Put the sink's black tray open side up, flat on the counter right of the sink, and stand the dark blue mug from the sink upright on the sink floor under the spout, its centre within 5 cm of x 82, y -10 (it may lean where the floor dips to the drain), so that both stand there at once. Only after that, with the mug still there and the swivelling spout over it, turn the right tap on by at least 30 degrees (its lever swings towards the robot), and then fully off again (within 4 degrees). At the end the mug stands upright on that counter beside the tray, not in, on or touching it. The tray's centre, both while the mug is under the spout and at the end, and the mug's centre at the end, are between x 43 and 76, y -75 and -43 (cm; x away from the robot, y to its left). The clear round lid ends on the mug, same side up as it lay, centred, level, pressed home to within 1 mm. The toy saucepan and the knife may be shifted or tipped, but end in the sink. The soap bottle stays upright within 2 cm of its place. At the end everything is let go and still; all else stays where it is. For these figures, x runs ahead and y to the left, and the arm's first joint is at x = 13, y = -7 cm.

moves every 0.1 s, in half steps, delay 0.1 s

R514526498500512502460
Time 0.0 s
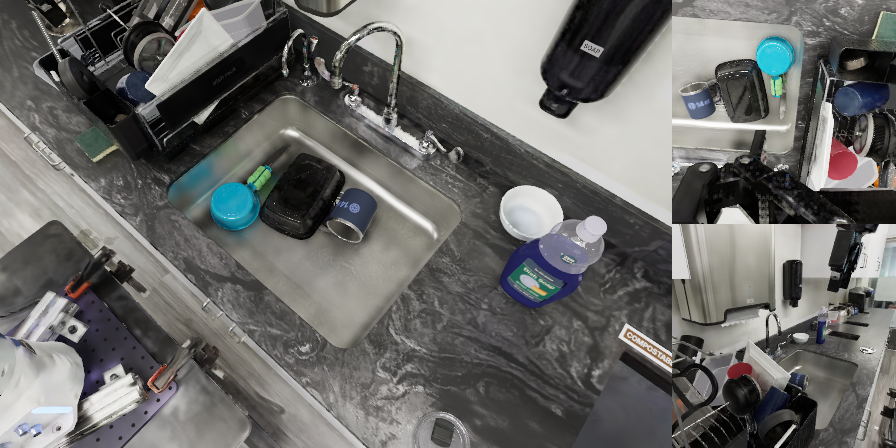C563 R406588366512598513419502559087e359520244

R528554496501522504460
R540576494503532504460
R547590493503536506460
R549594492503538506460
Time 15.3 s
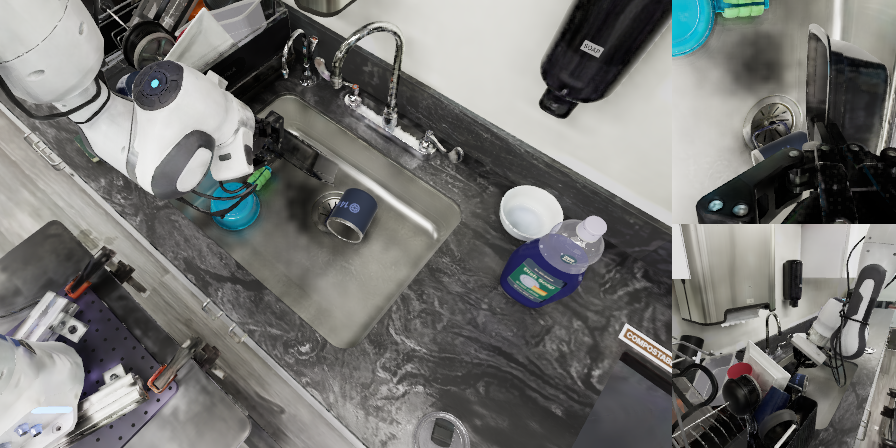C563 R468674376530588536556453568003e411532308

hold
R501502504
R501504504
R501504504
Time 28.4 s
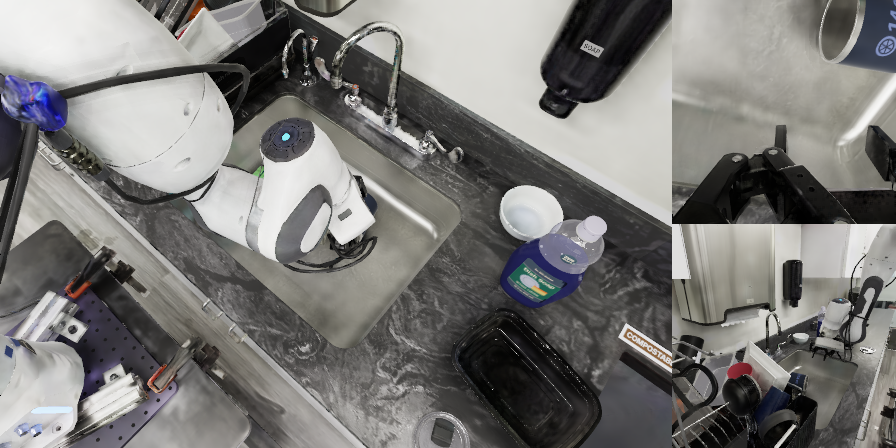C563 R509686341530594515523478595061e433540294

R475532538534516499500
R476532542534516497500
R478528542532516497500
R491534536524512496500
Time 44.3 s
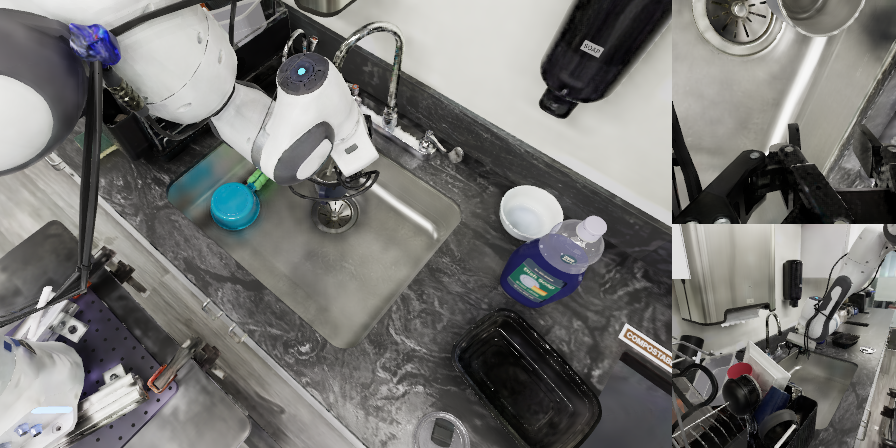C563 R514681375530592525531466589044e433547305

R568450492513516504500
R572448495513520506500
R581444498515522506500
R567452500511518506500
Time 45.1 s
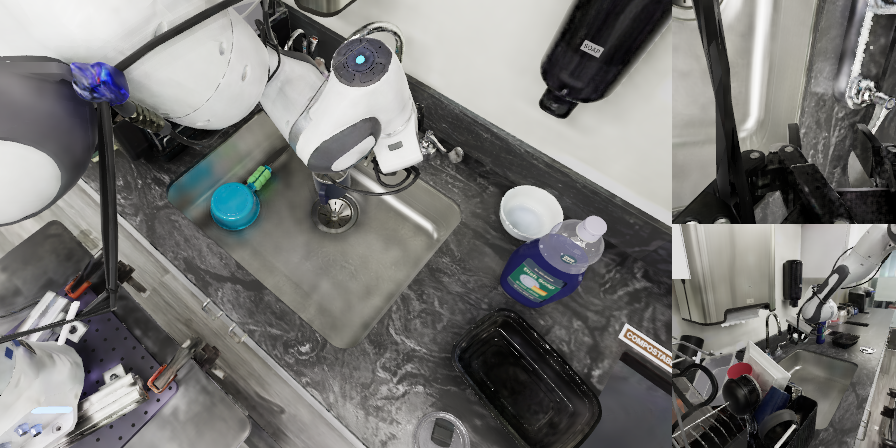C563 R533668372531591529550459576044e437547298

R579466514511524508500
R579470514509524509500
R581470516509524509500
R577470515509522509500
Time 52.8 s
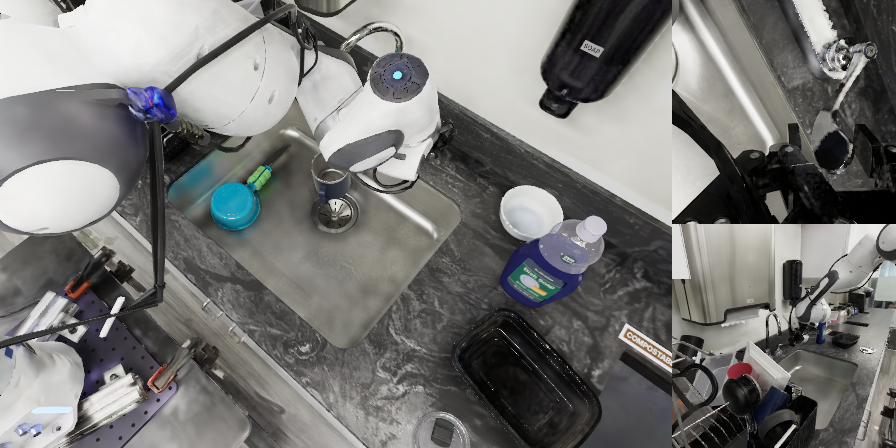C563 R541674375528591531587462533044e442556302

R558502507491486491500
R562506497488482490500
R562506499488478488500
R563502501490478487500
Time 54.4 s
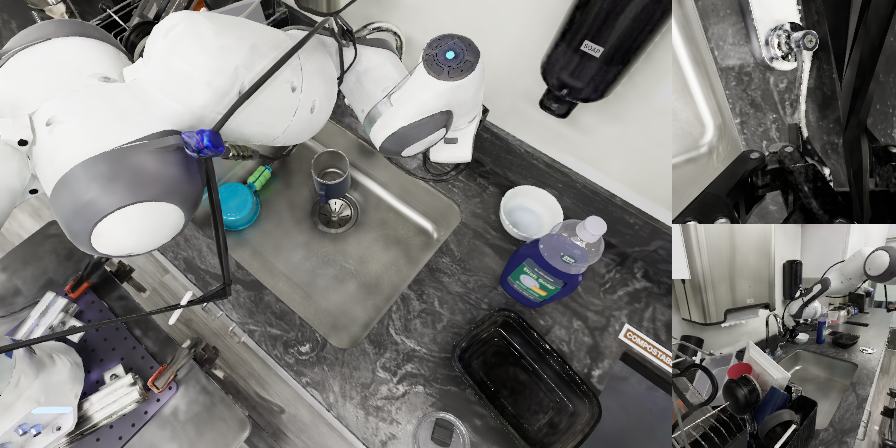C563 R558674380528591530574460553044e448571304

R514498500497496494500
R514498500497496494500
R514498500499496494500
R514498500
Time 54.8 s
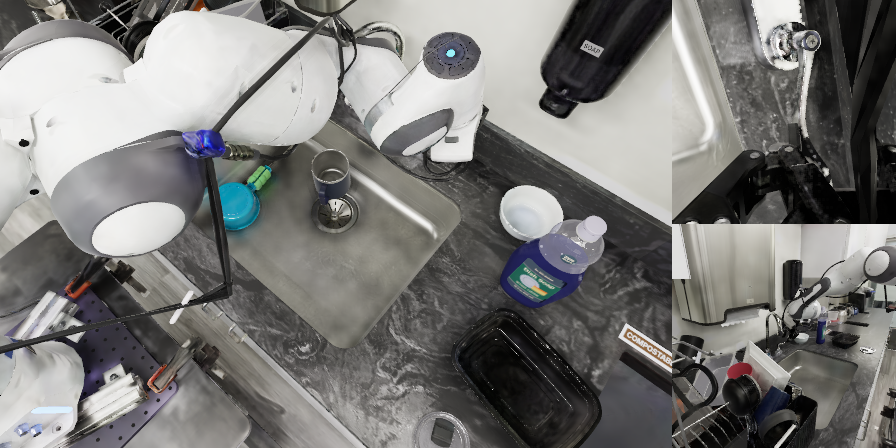C563 R558674380528591529574460555044e448571304

R514498500
R514498500
R514498500
R514498500
R514498500
R506498483501502496500
R495498466502506498500
R490488463502506498500
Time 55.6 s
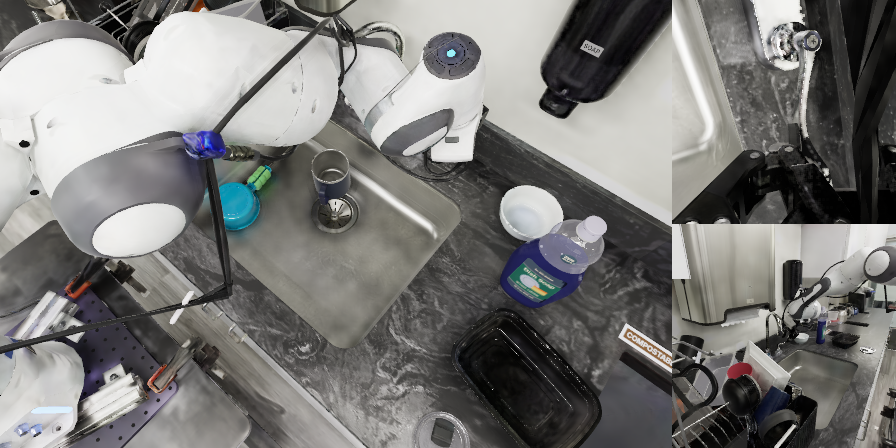C563 R558674380528591529573460555044e448571304

R484476464
R463432459500502498500
R441392456500498498500
R410410465495482495492
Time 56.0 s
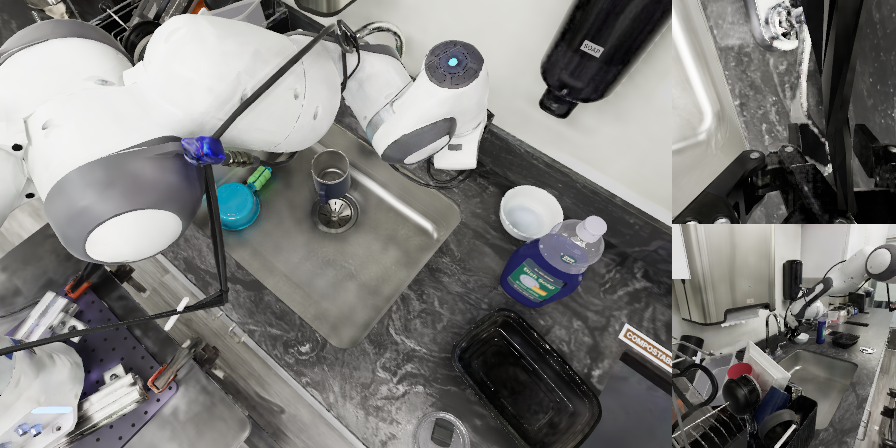C563 R560672376530591530574458553044e448568302

R386442471489468492492
R371488475484458490494
R367518478482454489500
R369530479482452487500
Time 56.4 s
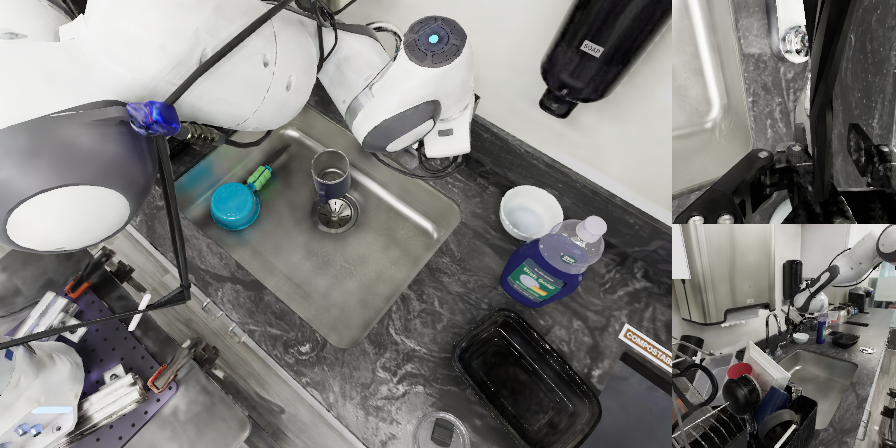C563 R552663376530590531565457563035e444557299

R373530479483452484500
R377524478483452484500
R377520478483452484500
R379518478483452482500
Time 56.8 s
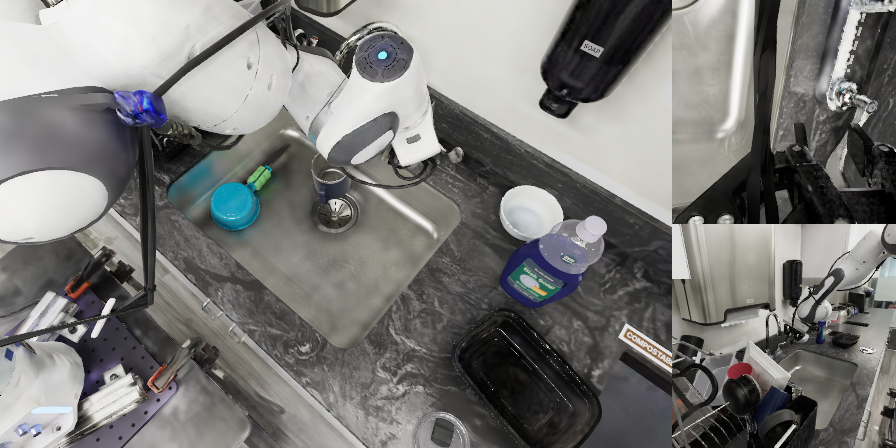C563 R536671378529590531541459581035e441552299

R380516480483452482500
R406506478488466488500
R406506480486468488500
R404506480485464484500
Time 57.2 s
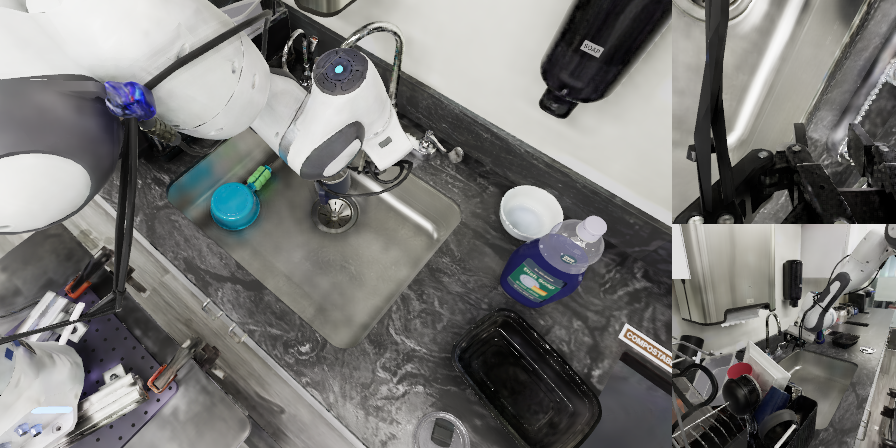C563 R523676378528590532519462591035e439549299

R418502480488472486500
R410506481486470486500
R406508482485466484500
R420500480488472488500
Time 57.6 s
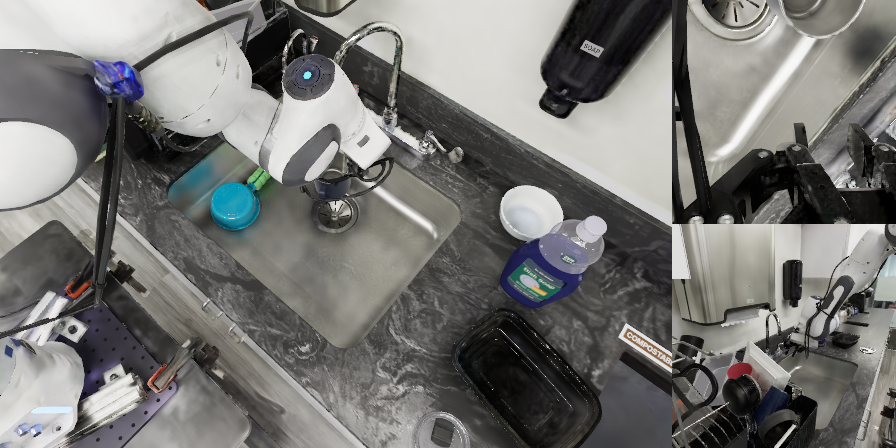C563 R513680380529591531501467594035e436548302

R412502483486470486500
R408504484484468486500
R421498484486472486500
R413500487486470486500
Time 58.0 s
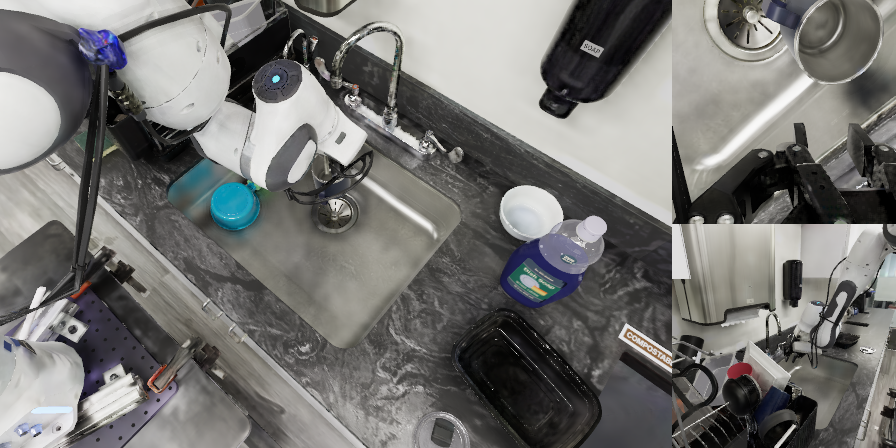C563 R502685381529591530484474595035e431547308

R409500490486468486500
R423496485488472488500
R417498488486472488500
R413500489484468486500
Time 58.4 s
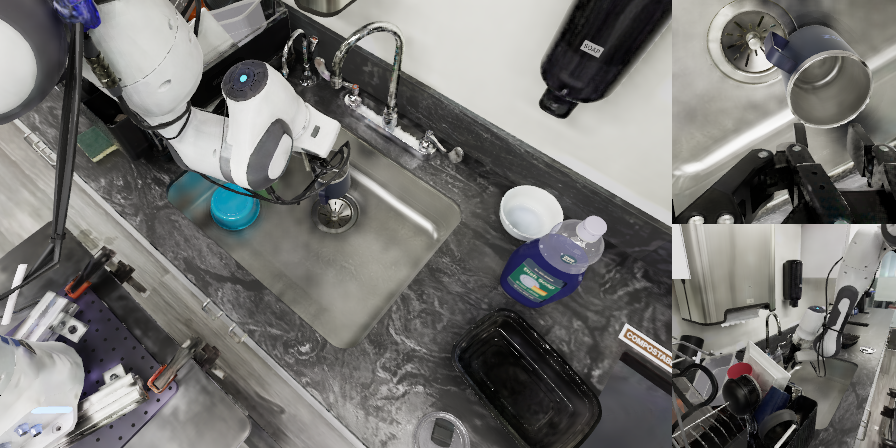C563 R491689383530591528468482593035e424547315

R425498487486472488500
R420504494486470488500
R423508498486470488500
R435510496488472488500
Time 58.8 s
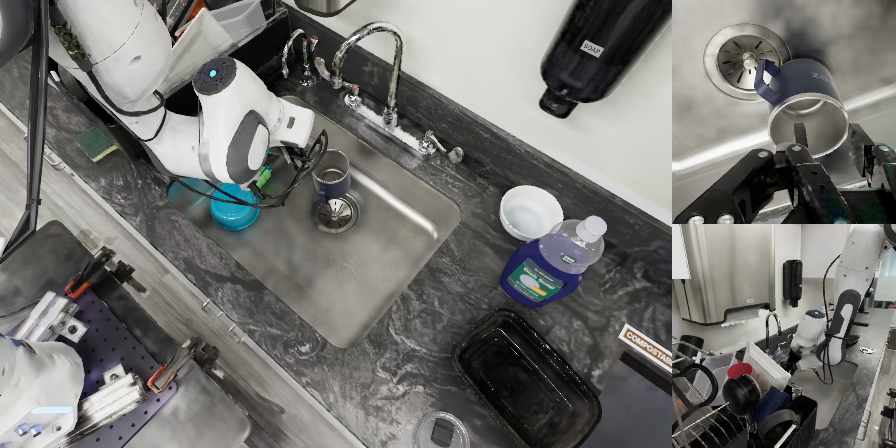C563 R480691385531592525453492588035e416547322

R464514503493480491500
R491516505497488494500
R513516508499494496500
R526512510
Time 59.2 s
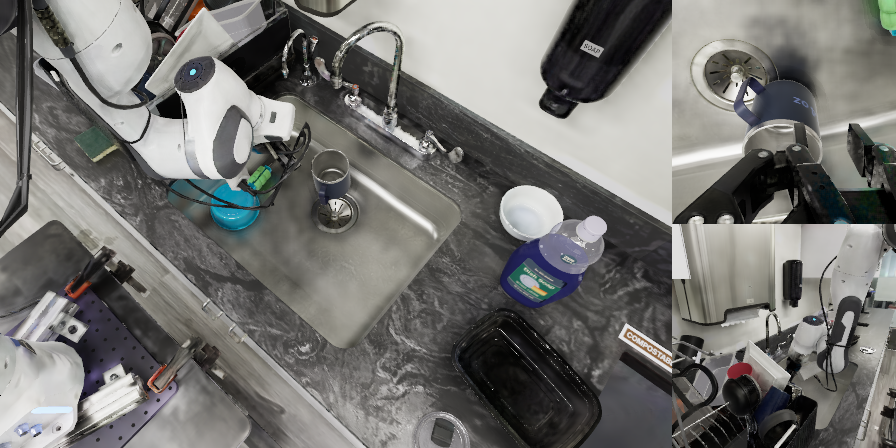C563 R474695388531592523444498583035e410550327

R524510511
R520508509
R515506508502498498500
R511504508
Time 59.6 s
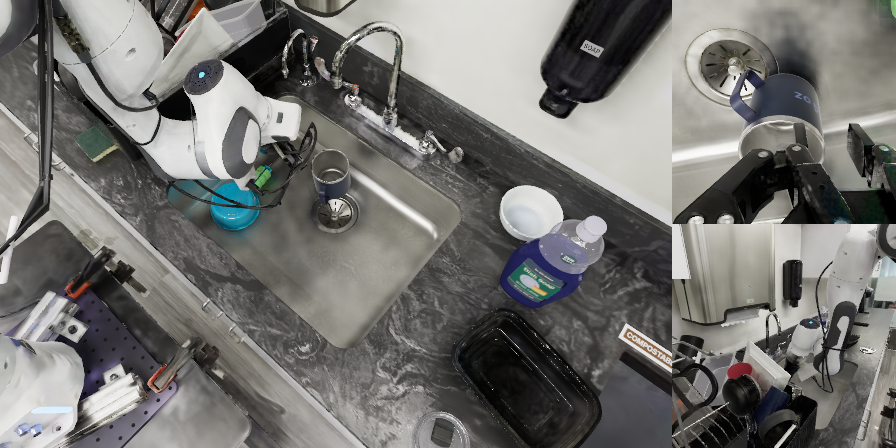C563 R477698390532592523444499583035e411553329

R509504509
R509504507500498500500
R507500503
R504496497
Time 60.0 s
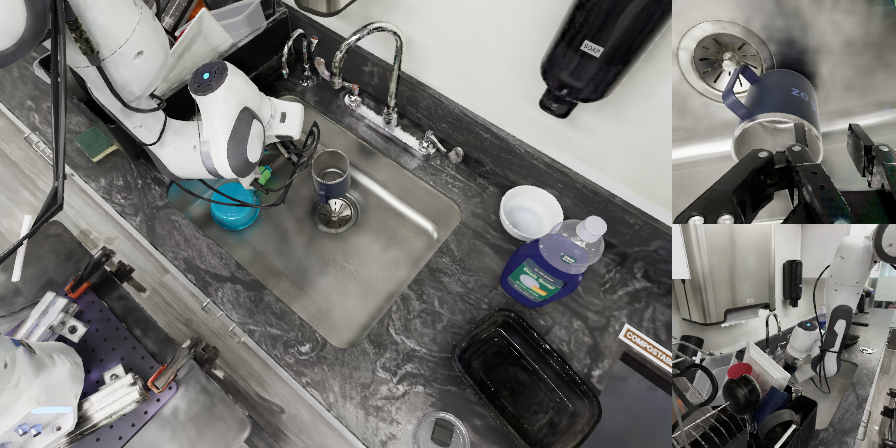C563 R478700392533591524443500582035e412556330

R503494493
R501492492
R501492492
R498490490
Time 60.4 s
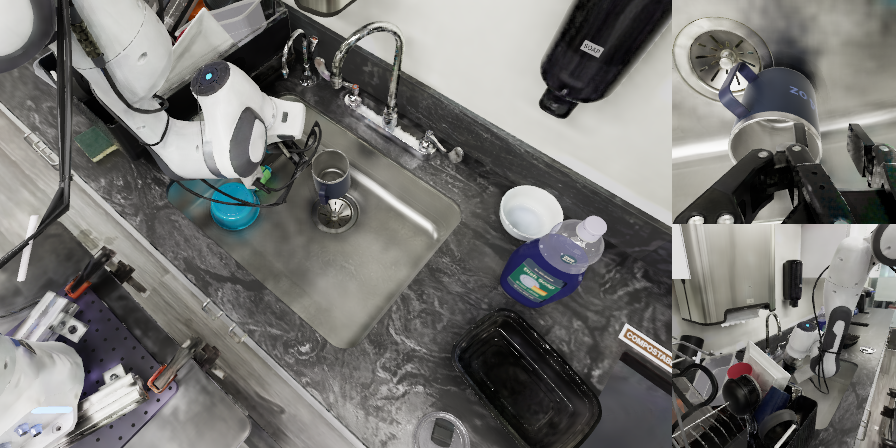C563 R478700393533591524443499582035e412556330

R498490490
R499490492
R497490494
R495490495
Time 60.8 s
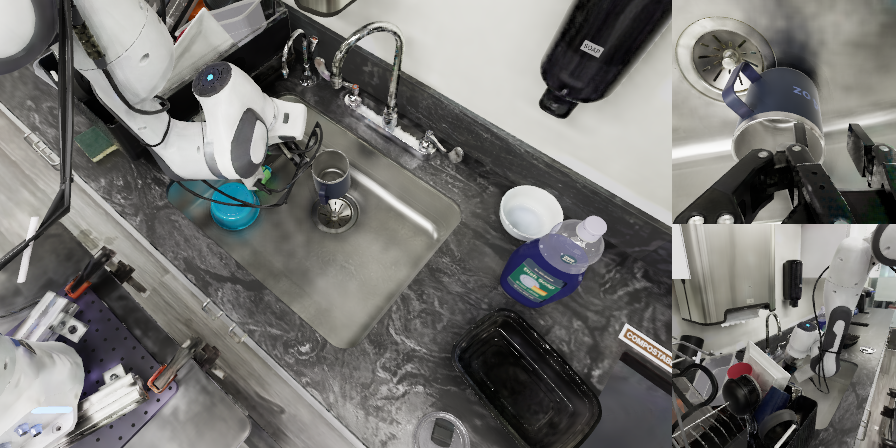C563 R479700392533591524443500582035e413556330

R493490497
R493492495
R493496493
R495498493
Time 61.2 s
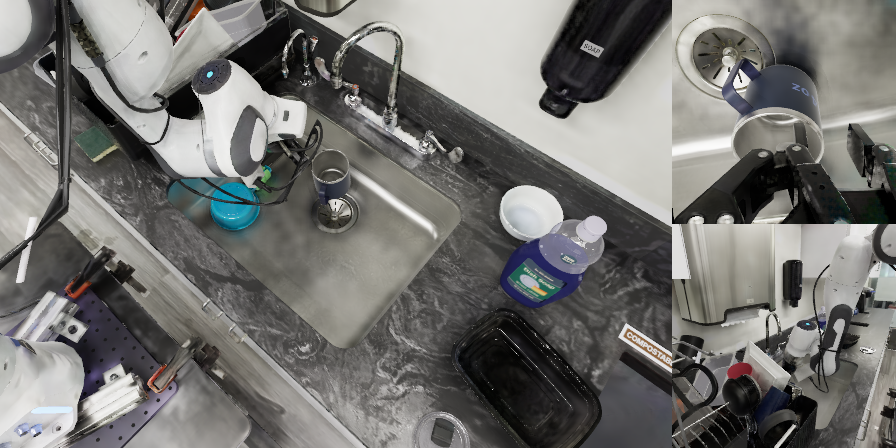C563 R479699392533591524443500582035e413555330

R497500494
hold
hold
hold
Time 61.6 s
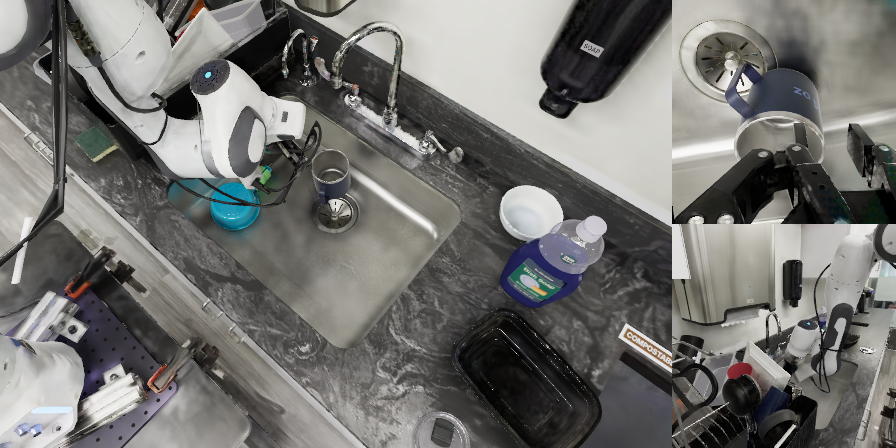C563 R478699391532592523443500582035e413555329

hold
R521514521499498506500
R540526538498498512500
R549526541498500512500
R564534547500500510500
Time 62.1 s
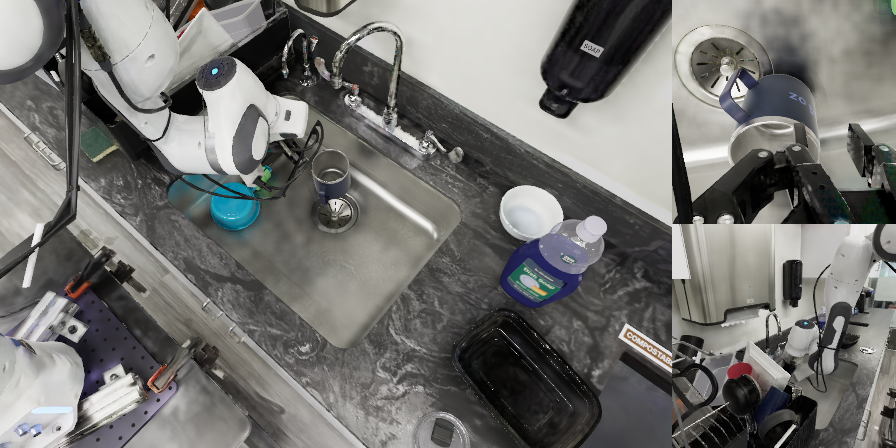C563 R479700393528593522442499581035e417555327

R562554549502500510500
R548576549501500508500
R540590549
R526578539
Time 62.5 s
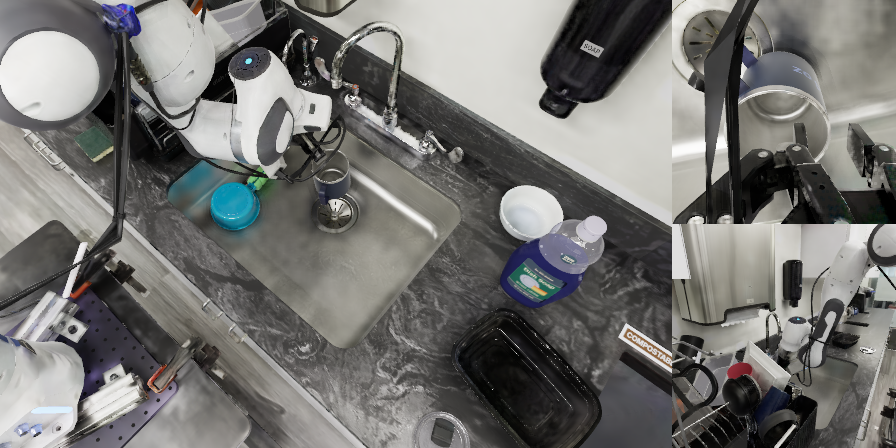C563 R486702397524595521442496581035e427559323

R517562532
R512544524502502500464
R511532519502502500464
R510526513502502500468
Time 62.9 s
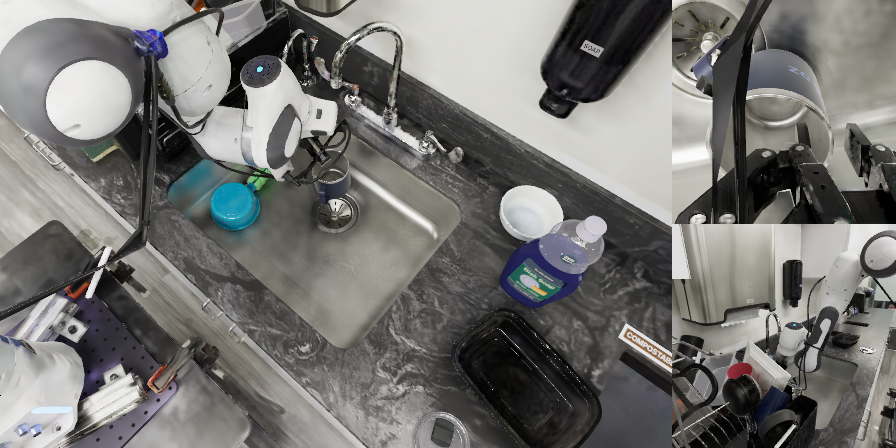C563 R488708400523595522441496581032e429565324

R508526511500502500478
R505524509500502500488
R505522505500502500495
R505522505502502500494
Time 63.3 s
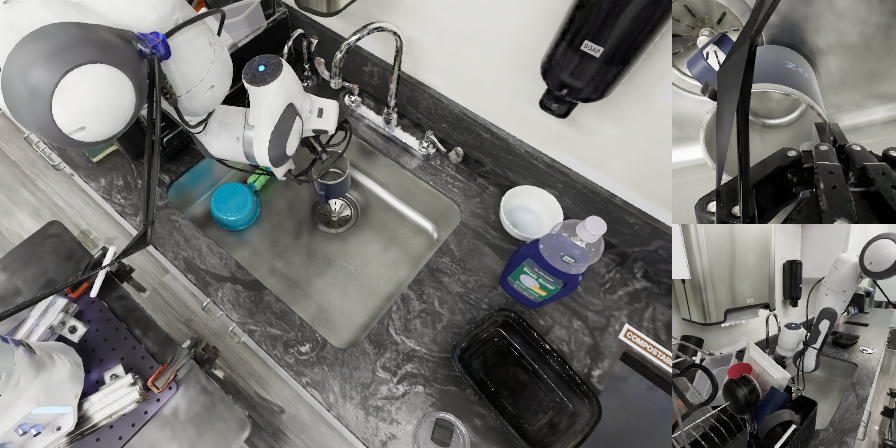C563 R488709401523595521441496581005e429567324

R505520503502502500494
R505520503
R505520503
R505520503
R505520503
R495500491
R487478480
R473466456
R459456431
R454448422
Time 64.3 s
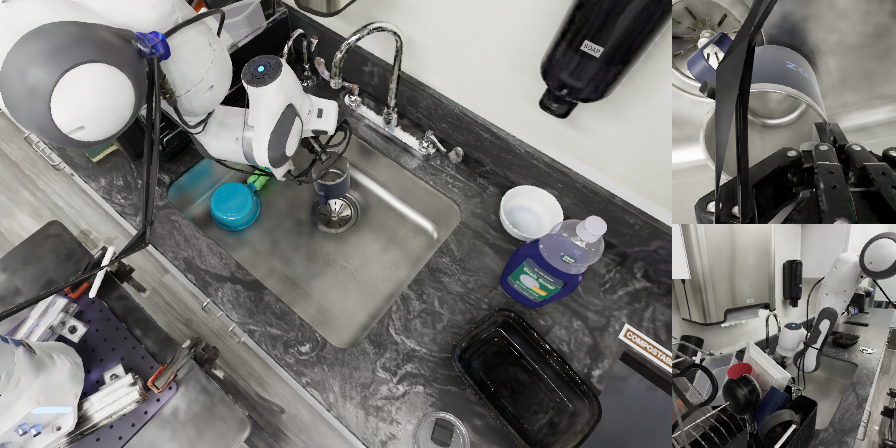C563 R488709400523595522441496581005e429565324

R450426409
R448404401
R454382396
R458366395
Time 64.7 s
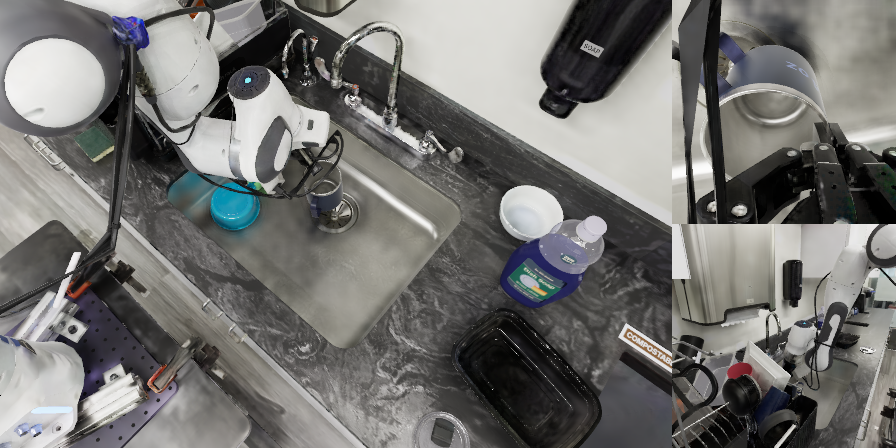C563 R483704389523595521441496580005e427557321

R466388420
R471416444
R476446463
R480466477
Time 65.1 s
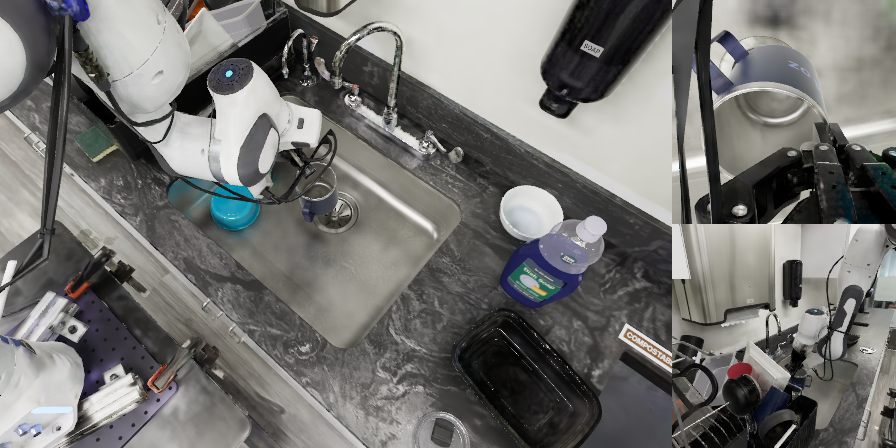C563 R481693380523595521441497581005e423546314

R485474484
R490474487
R492474489
R495478493
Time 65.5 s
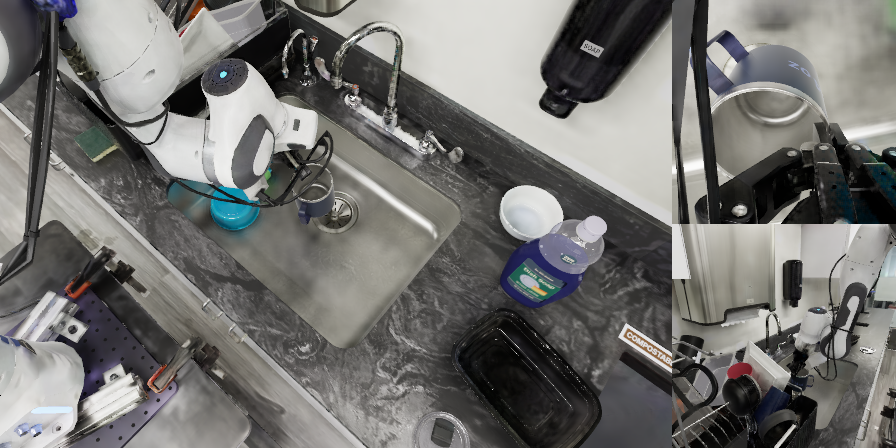C563 R479691378523595521441496581005e422544313

R497484494
R498492498
hold
R501504504
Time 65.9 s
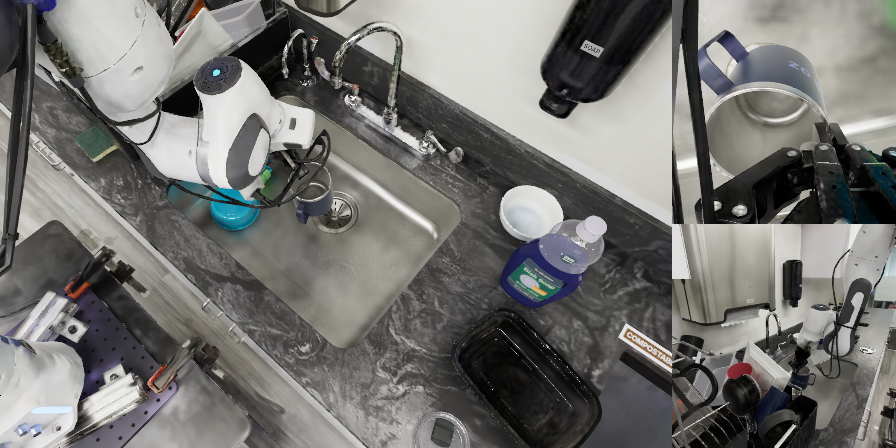C563 R478688377523595522442495581005e421541311

R503506504
R503506506
R503506506
R503506506
R503506506
R503506506
R503506504
R503506504
R505506503
R505504505
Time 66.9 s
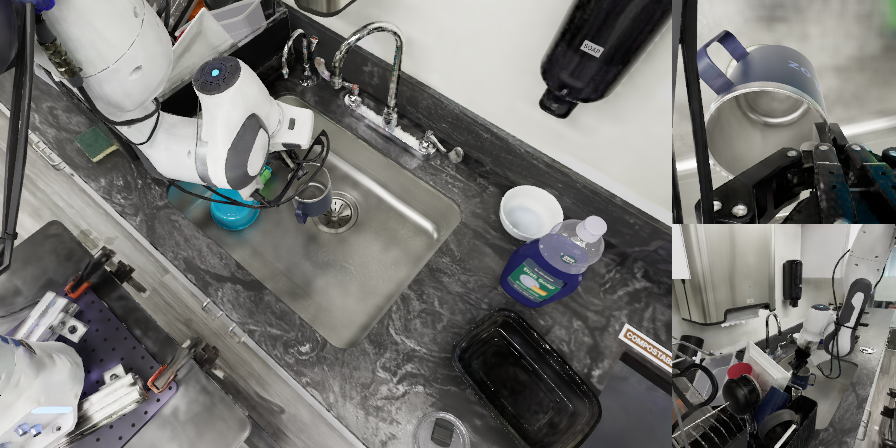C563 R478688377523595522442495581005e421541312

R505502503
R503500504
hold
hold
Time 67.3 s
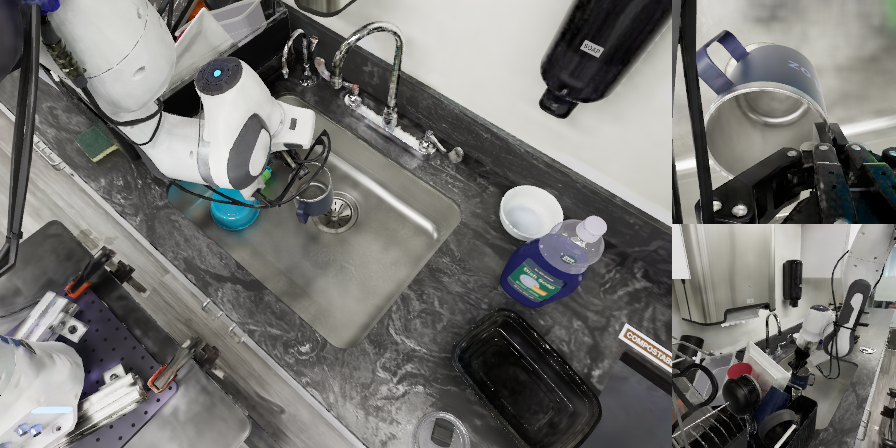C563 R479689377524595522442495581005e421542312

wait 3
R512490474496500501495
R526478447494502501495
R537468424490502503495
R530468429490500503495
R526460421488496504495
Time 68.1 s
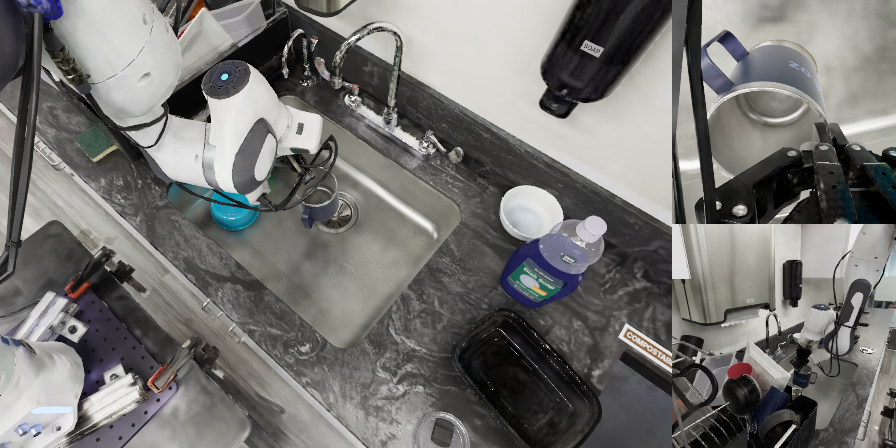C563 R483688373524595520444496583005e423541310

R520454416488496504495
R518450408486496504495
R509456424488494504495
R508454420489494506495
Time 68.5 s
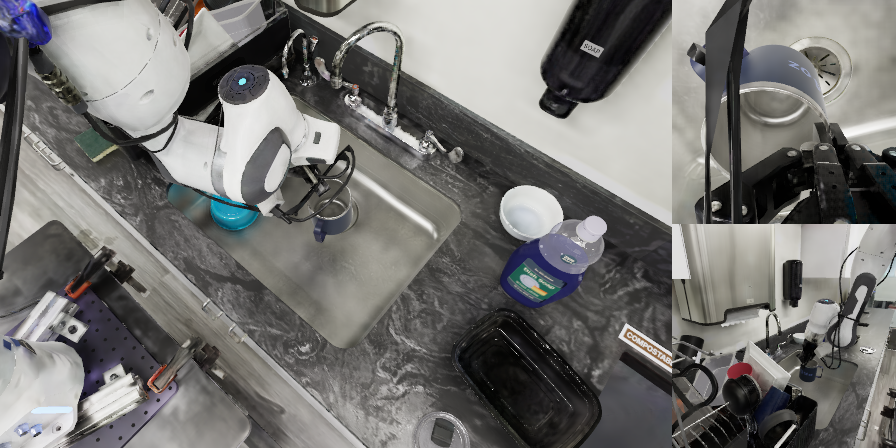C563 R489685365524596517445498584005e425538303

R507454416489494506495
R514450407489496506495
R506458422491496505495
R506456420493496505495
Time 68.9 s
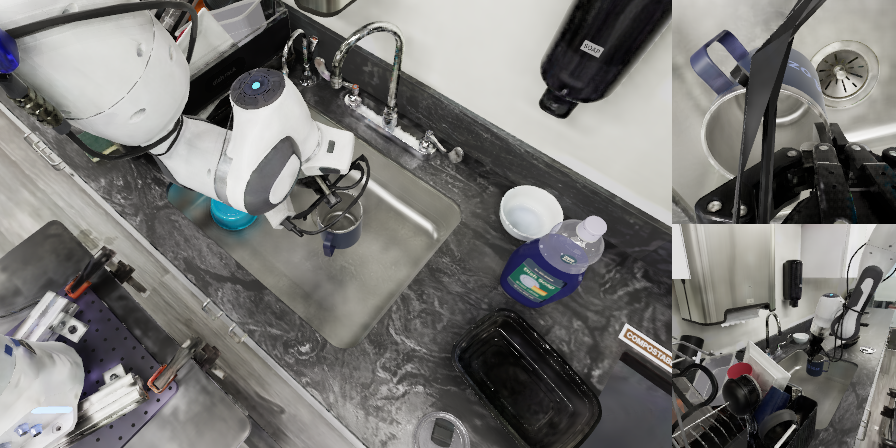C563 R495680354523596514445501584005e426534295

R506456418493496505495
R509454412493496507495
R503460427493496505495
R504458422493496505495
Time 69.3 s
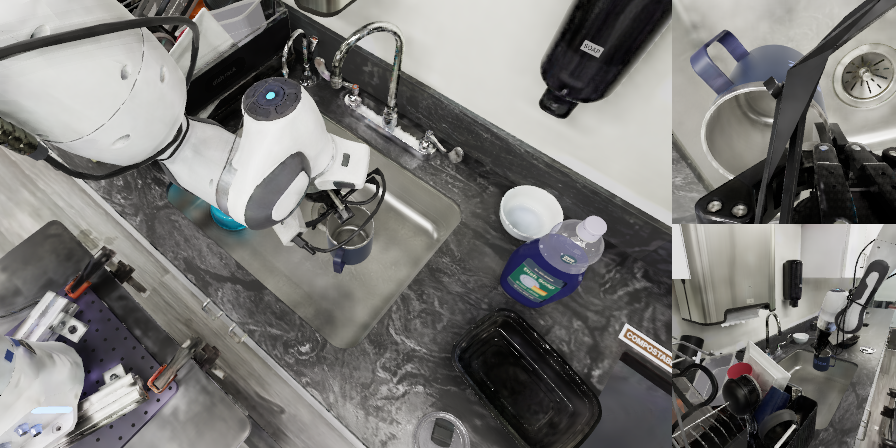C563 R500676344522597512445502584005e426532288

R506458420495496505495
R509454412495496507495
R503460427495496505495
R505462424495496505495
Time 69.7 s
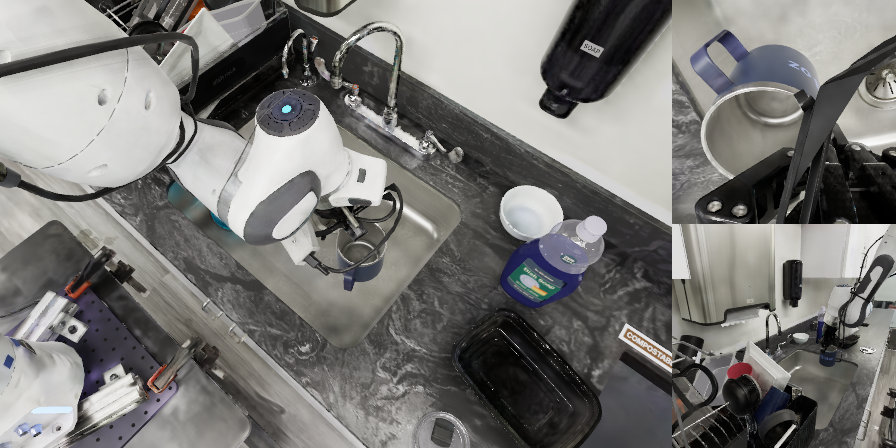C563 R505672334521597510445503584005e426529282

R504462422497496505495
R509460416497496507495
R502466431497496507495
R505466426497494505495
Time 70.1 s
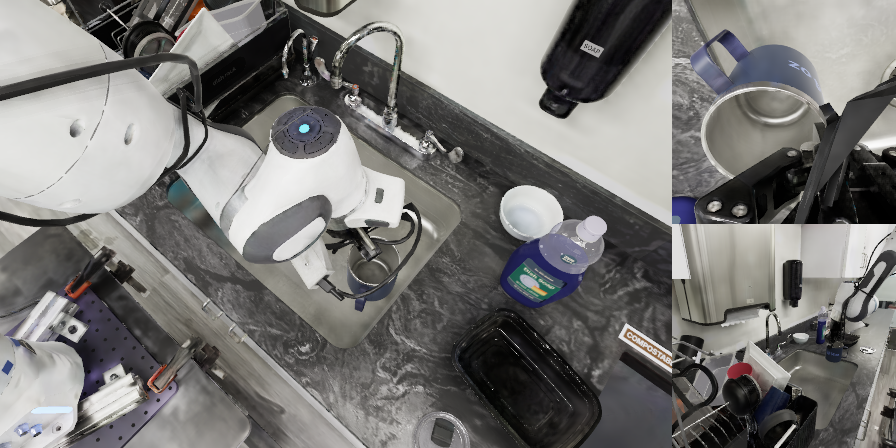C563 R510669323521597510446503584005e425528277

R507466426499494504495
R512464417499494504495
R506468432499494504495
R510470432499494504495
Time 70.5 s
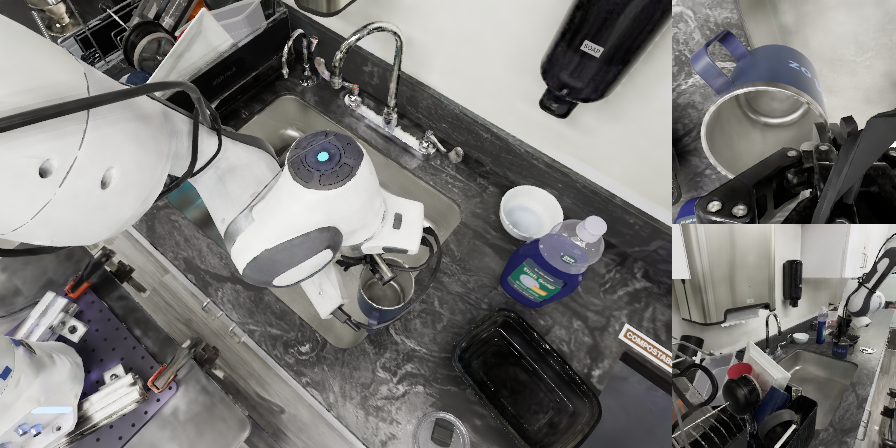C563 R514666313520597510446503584005e424527272

R512470431499494504495
R521468424499494504495
R515470441499494504495
R516488443499494504495
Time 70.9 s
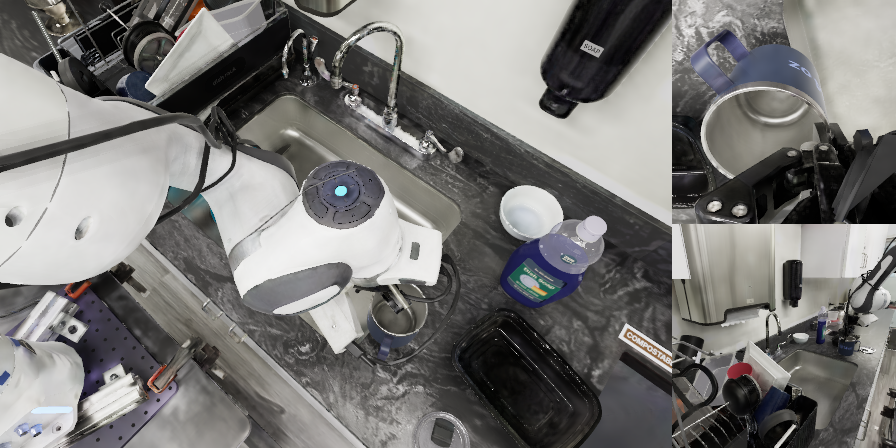C563 R518664302520598509445503584005e423526268

R513504452501494504495
R511514456501494506495
R509514468503494506495
R507524483503494506495
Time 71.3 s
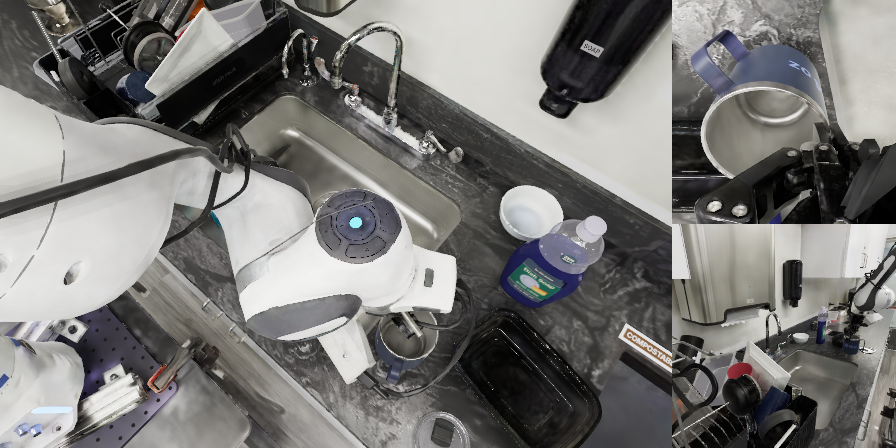C563 R521665294520598509445504583005e424527265

R503528495503496504495
R500528502e521514505
R503526504
R505522505
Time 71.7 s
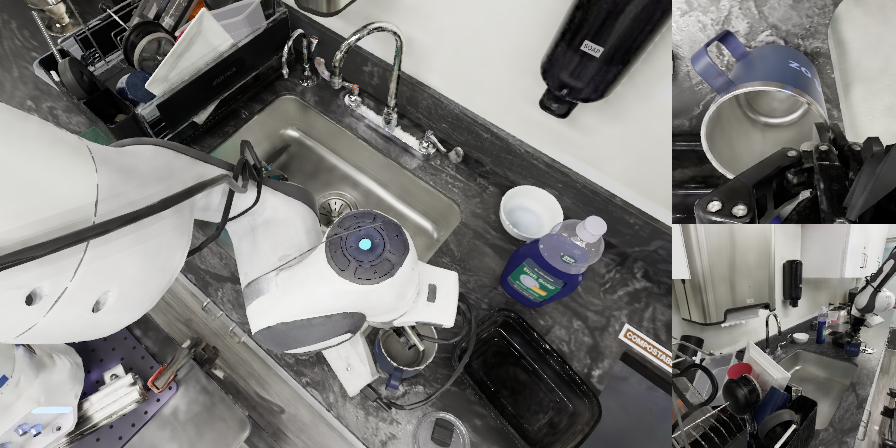C563 R521669292518598509445503583005e427528264

R505518507
R505516505
R505516505
R507514503
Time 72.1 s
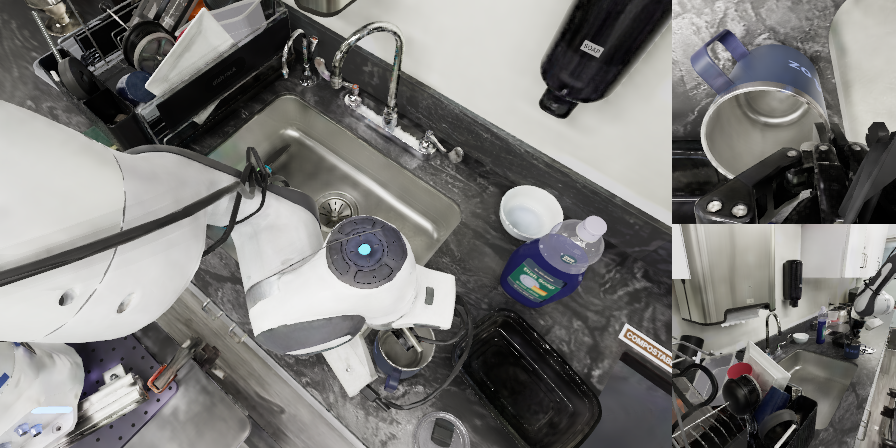C563 R521672292518598509444503583005e429530265

R505514503
R505514503
R505514503
R505514503
R505514503
R504514501
R504514501
R504514501
R504514501
R505514503
R504514501
R504514501
R504514501
R504514501502496500527
